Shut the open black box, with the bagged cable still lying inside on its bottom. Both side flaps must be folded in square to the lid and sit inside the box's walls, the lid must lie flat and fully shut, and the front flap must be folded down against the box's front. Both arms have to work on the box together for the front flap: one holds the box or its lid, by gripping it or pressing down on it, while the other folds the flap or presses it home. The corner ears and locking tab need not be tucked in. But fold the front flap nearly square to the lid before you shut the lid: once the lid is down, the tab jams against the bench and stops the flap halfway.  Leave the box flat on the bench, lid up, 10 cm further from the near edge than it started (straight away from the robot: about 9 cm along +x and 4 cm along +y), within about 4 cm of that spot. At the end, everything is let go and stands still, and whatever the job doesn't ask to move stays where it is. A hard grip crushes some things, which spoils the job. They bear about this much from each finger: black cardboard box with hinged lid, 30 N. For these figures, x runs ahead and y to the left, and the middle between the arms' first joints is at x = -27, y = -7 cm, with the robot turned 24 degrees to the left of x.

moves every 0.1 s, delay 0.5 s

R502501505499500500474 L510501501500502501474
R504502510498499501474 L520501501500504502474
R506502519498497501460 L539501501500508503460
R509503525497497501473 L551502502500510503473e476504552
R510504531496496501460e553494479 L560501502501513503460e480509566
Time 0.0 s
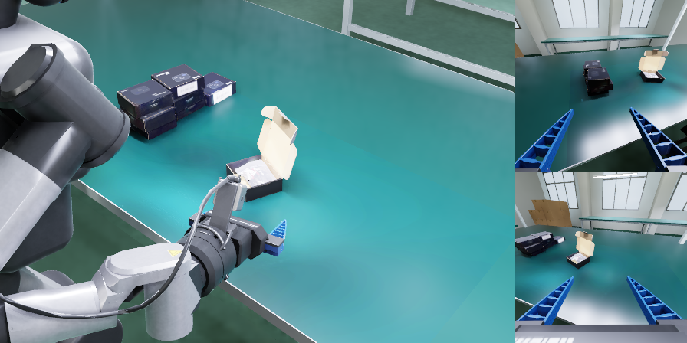C536 R501677455541527587591498458101e413641370 L385679555582528550553497415101e313642459

R509505532496496501472e560492481 L562504500501514505473
R508507533495495501460 L564503502501513505460
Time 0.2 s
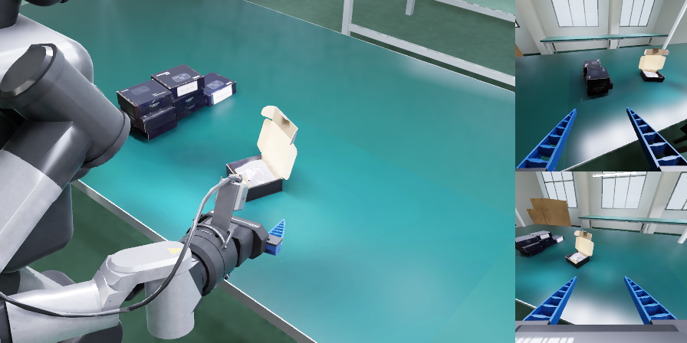C536 R502677456541529587591498458078e415641369 L388679556582530548551498414078e312643462

R509506533495495501472 L564502502501513504472
R511505532496496501486 L563503504501513504487
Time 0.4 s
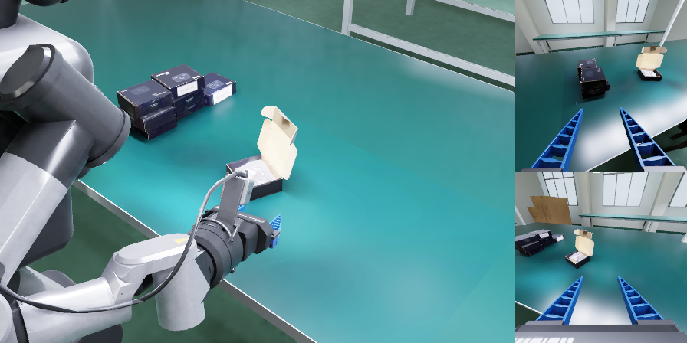C536 R505678461540531586591499458053e422641366 L398680557584532543546498411052e308644471

R512506532496497501500 L563504504501513504500
R513506532497497501500 L563505504501513504500
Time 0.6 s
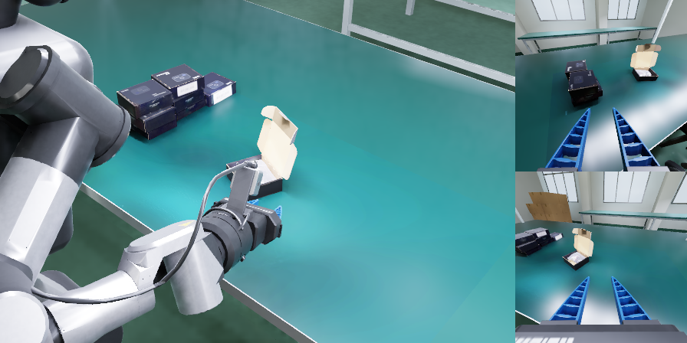C536 R507679465539534586591499459034e430640364 L407682557586535537540499408034e306646481

R513506533497497501500 L562506503500512504500
R513509532496497502500 L562507503500512504500e558510543
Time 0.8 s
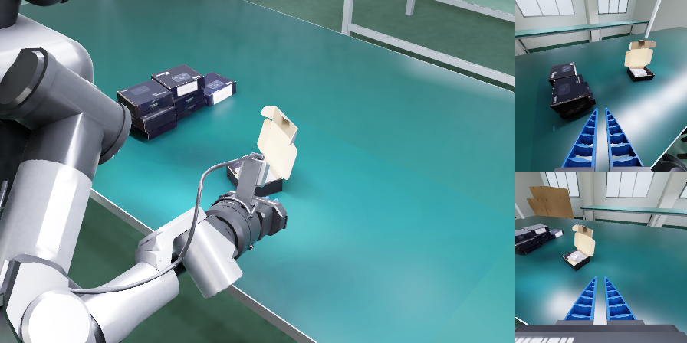C536 R509682473535539585593498463000e442643364 L423683557588540527530500404000e312654496

R512508533496497502500 L563507503500512504500
R513509532496497501500 L563507503500512504500
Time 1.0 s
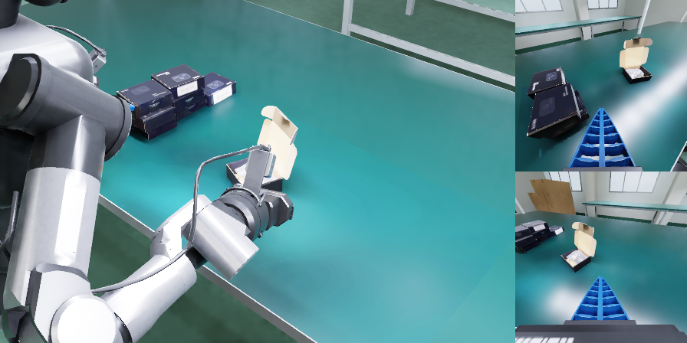C536 R511684479532543584594498465000e447648368 L436685558588543519521501402000e321660508

R513509532496496501500 L563507503500512504500
R512511531496497502500 L562509503500512504500
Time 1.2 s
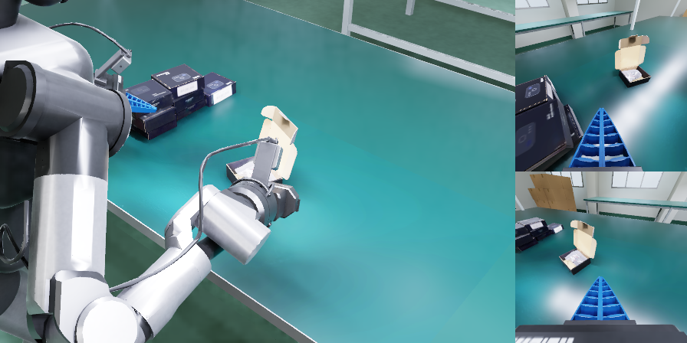C536 R514686485530545584594498467000e453654374 L448687558588546511512501401000e331663518

R513511531496497502500 L562509502500512505500
R510510527497497501500 L552508502499510504500
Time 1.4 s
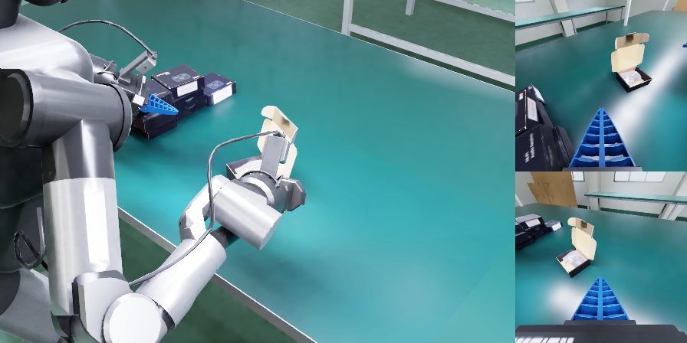C536 R517688491528549583595499469000e458657380 L460689559587549504504502400000e343664526

R509508523497498501500 L544505501499508503500
R505506515 L529505502499505502500
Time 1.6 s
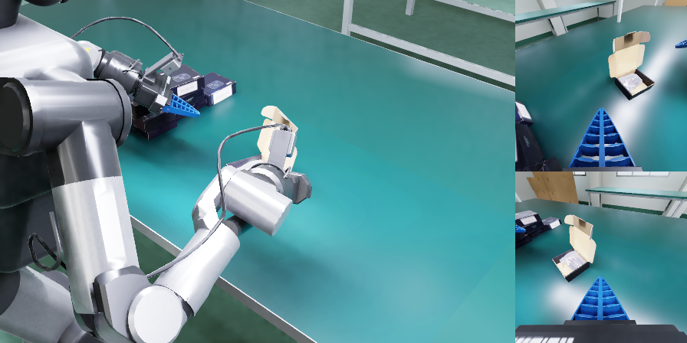C536 R519690497525552582596499471000e464660386 L473691560586552496495502400000e356662533

R503503511499499500500 L519501500500503501500
R501503505 L508500501
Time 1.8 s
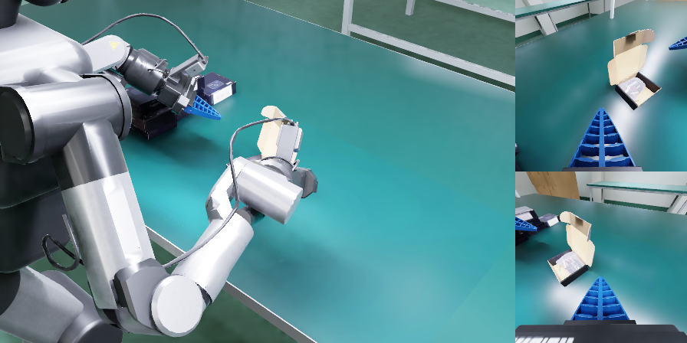C536 R522693503523555581596500473000e469661392 L485694561583555489486501401000e370658538

R500501502 L504499500
hold
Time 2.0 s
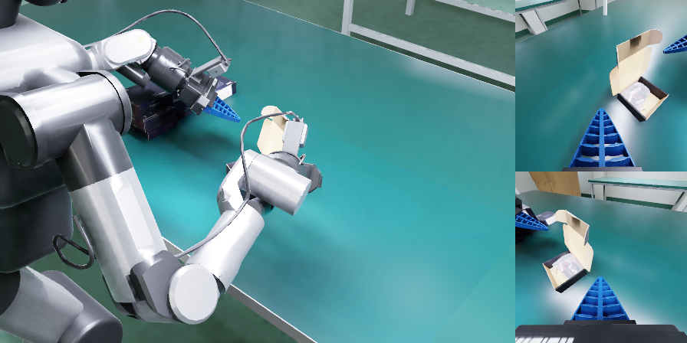C536 R524695508521557580597500474000e473661397 L494696561581557484480500402000e381653540

hold
hold
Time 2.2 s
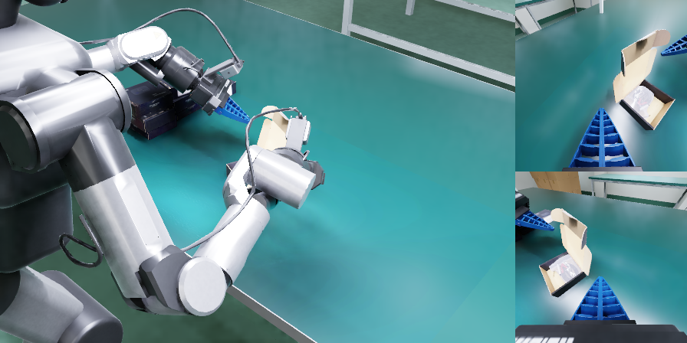C536 R524696510521557579597500475000e474662399 L498696561580557482477500403000e387650540

hold
hold
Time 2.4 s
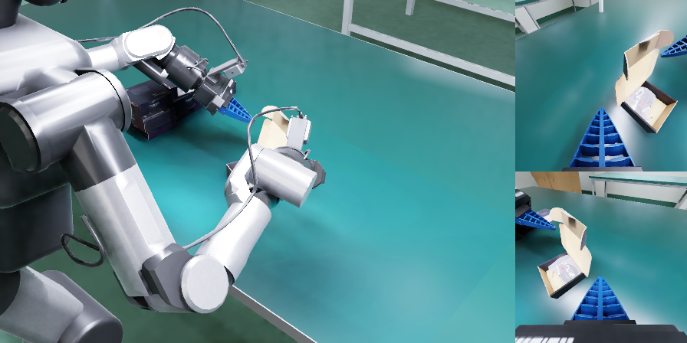C536 R524696510521557579597500475000e475662400 L498696561580557481477500403000e388650540

hold
R502506505 L507505495
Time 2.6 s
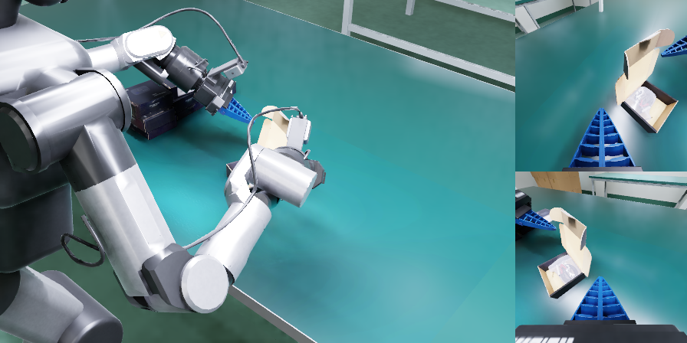C536 R524696510521557579597500475000e475662400 L499696561580557481477500403000e388649540

R503512510 L514511489
R502515519 L520516486
R501515525 L522516487
R493507519 L511507486
R487499509 L499498486
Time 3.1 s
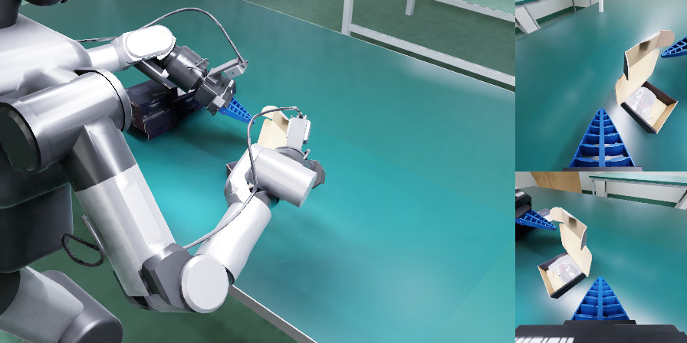C536 R525697511521557579597499475000e475662401 L500697561580557482478500403000e389649540

R484495504 L491498487
R483496502 L489499486e479508507
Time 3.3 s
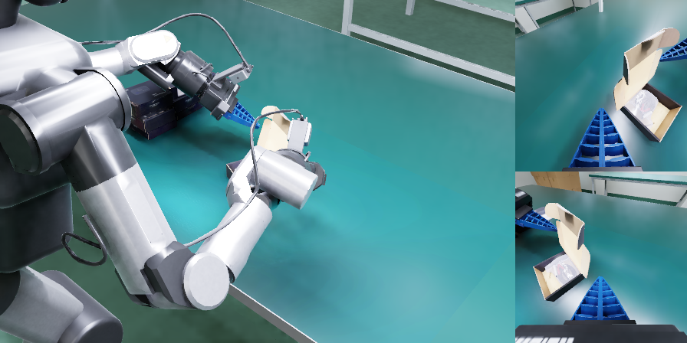C536 R525700514521558579597499475000e475663404 L504700558580557482477501403000e393649538

R483496503 L491499486e482505508
R485497504 L492500487
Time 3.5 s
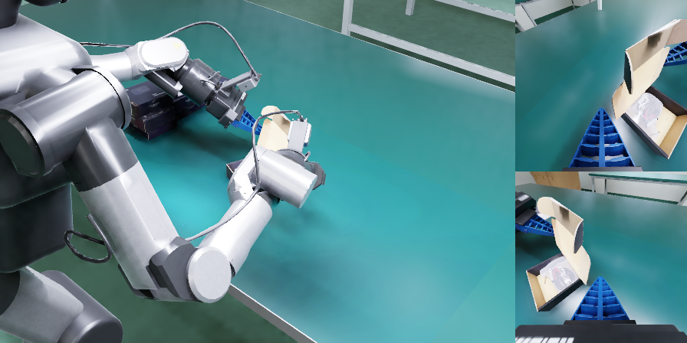C536 R525702518521558579597499475000e474664407 L507702555580557481477500403000e395649536

R488498506 L496500488
R491499506 L498501490
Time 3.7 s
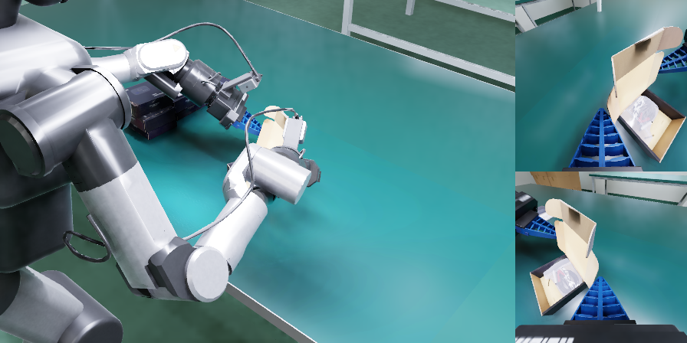C536 R522701519521557579597499475000e473665408 L506701552580557482478500403000e393651536

R494499505 L500501493
R496498505 L501501495
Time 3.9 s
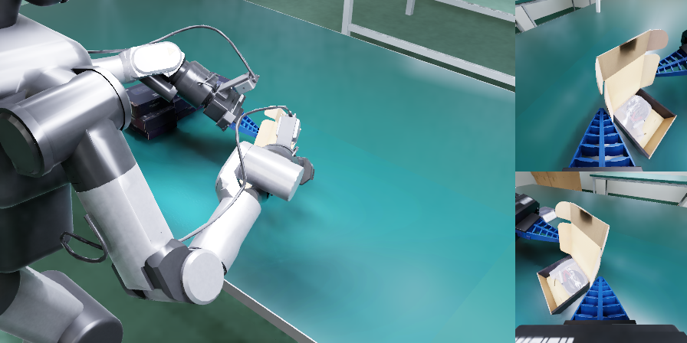C536 R518700520521557579597499475000e471666408 L504700550580557482478500403000e389652537

R498499503 L501501497
R499499502 L500500498e499497504
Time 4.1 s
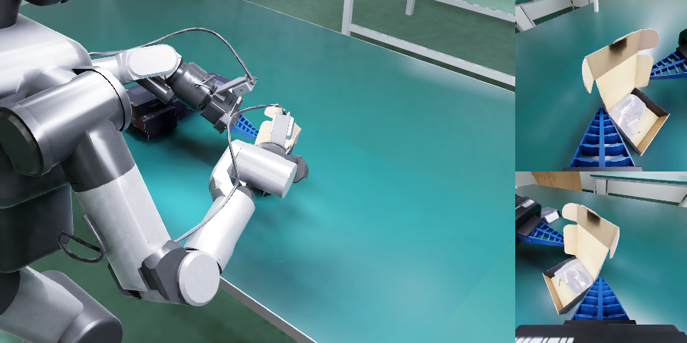C536 R516700521521557579597499475000e470667408 L504700547580557481477500403000e387653537

Le499497504
L499500498
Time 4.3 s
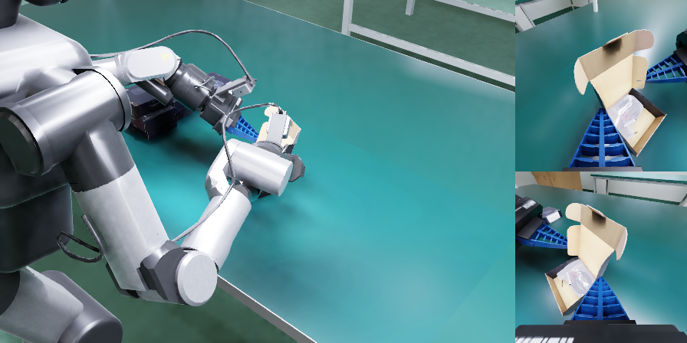C536 R515700522521558579597499475000e469667409 L503700545580557481477500403000e387654537

L500500498
hold
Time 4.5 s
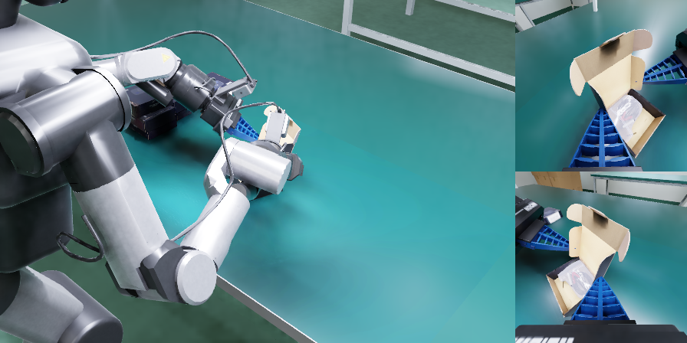C536 R515700522521558579597499475000e469667410 L504700545580557482477500403000e387653537

hold
hold
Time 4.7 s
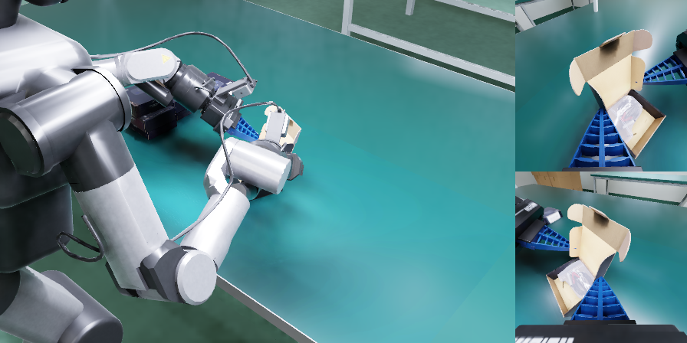C536 R515700522521558579597499475000e469667410 L504700545580557482478500403000e387653538

hold
hold
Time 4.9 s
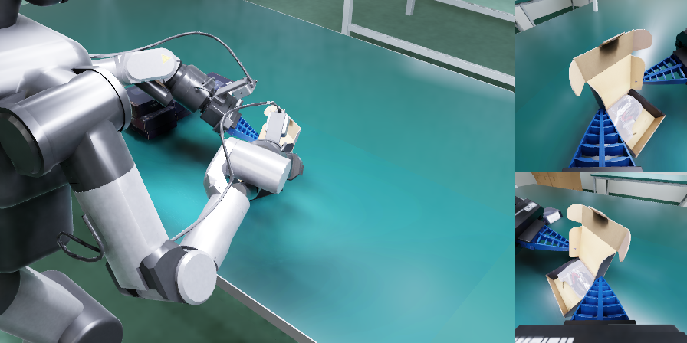C536 R515700522521558579597499475000e469667410 L504700545580557482478500403000e386653538

R503498493 L494500505
R506496486 L489499511
R520484481496500500500 L486500510
R529474480493499501500 L485501507500499499500
R538460496493498500500 L482501501
R541458508492497500500 L480501501500498499500
R540462525492497499500 L479502500500498499500
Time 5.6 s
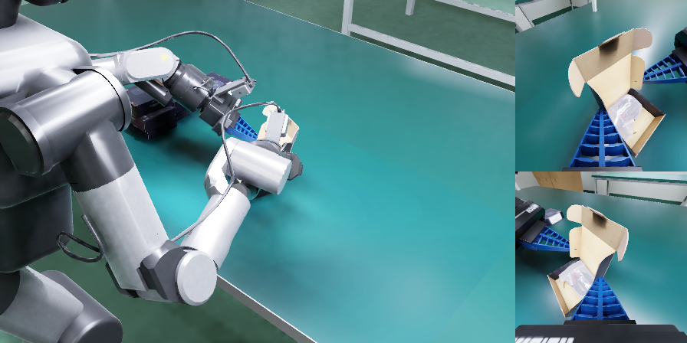C536 R514699521520557580597501476000e470666408 L502700546580557480476500403000e385653539

R538471536492497499500 L479503498500498498500
R522488543493497500500 L480502498
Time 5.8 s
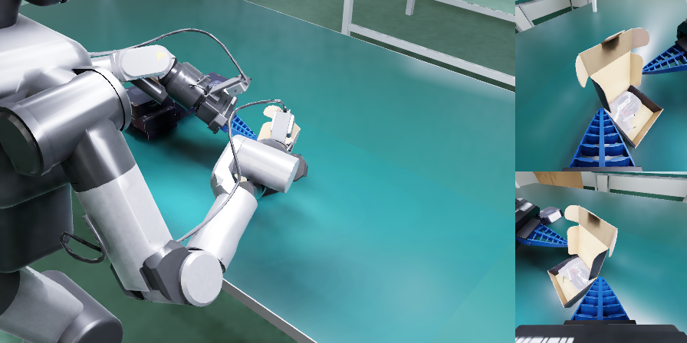C536 R519694517517561577597502477000e476663408 L499699546580557480476500403000e382654539

R514500544494498500500 L480502498500498499500
R499513535496499500500 L481502496
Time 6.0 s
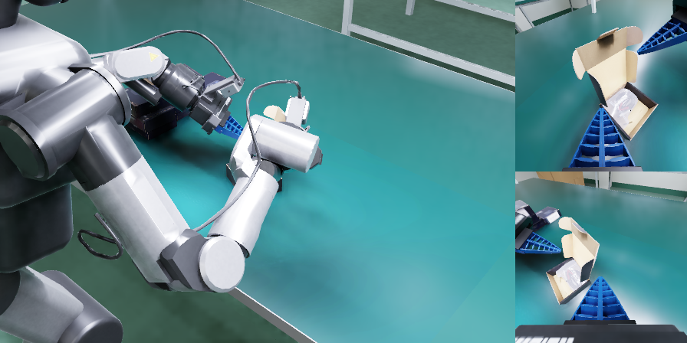C536 R526687518514566574598502479000e485658413 L495699545581556481477500403000e378656539

R493517525 L482504493500498498500
R489515507 L484506488
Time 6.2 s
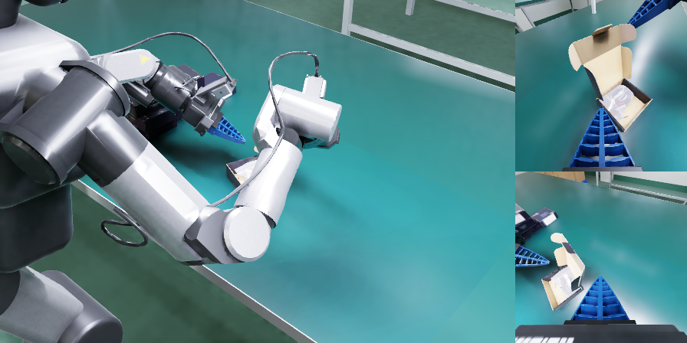C536 R533682525512571570598501482000e493651423 L491699544582555481477500403000e373657539

R489507495 L484509484500498499500
R490503491 L487510481
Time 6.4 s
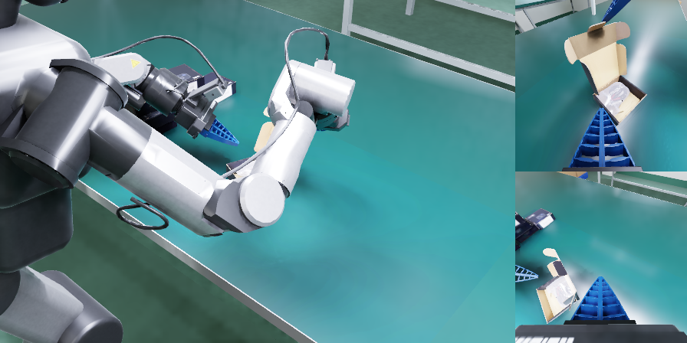C536 R535682534511574567599501484000e495647433 L488700542582554481478500402000e368659538

R491504490 L488511480500498499500
R491507490 L493509482
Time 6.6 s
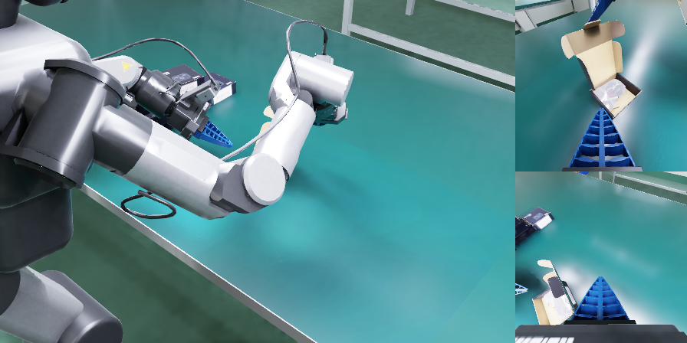C536 R534685540511574567599500483000e495646438 L484700540583553482478500402000e364660536

R492508490e500503487 L496509483499499498500
R493509491e501503488 L501508487
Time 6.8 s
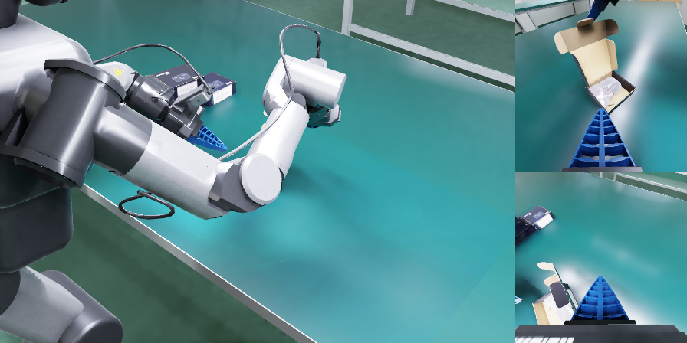C536 R531686541511574567599500484000e494648438 L482701537584552483479500402000e360662534

R495510491 L502509488
R492504491 L504508489
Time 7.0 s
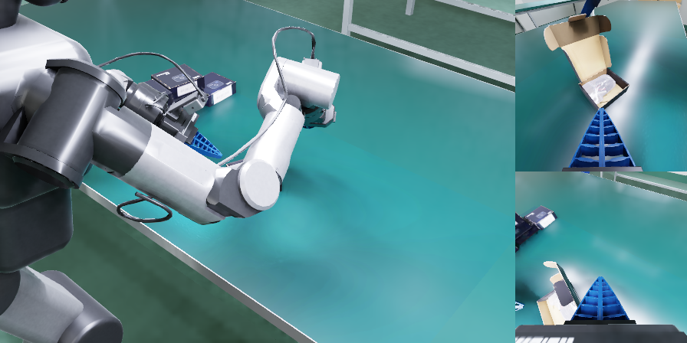C536 R528686539511574567599500484000e493649436 L479703532584551483480500402000e357664531

R488497490 L504508489
R485495488 L504508489
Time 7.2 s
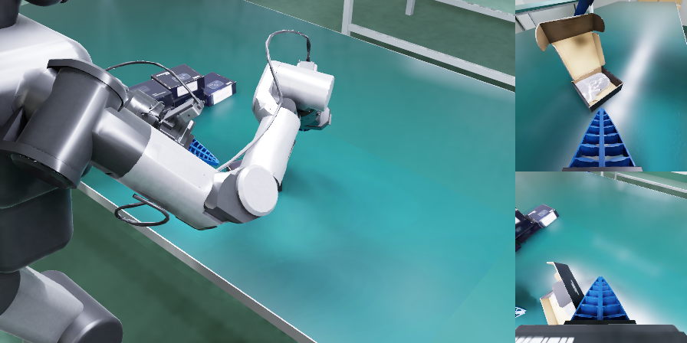C536 R526687538511574567599501483000e493650434 L479704528585550483481500402000e356666528

R484497486 L504508490
R481501485499499499500 L503509491
